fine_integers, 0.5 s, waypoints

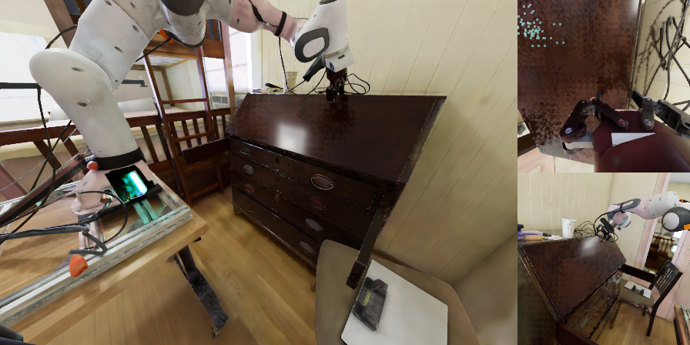R 788 -395 236, 58 -4 -81, 81 -4 58, 74. Camera -36 -645 290, 64 59 -49, 67 -74 -2
78844,-39541,23612,19039,18083,5643,7441

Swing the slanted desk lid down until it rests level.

76019,-39393,22212,19440,18512,5296,7411
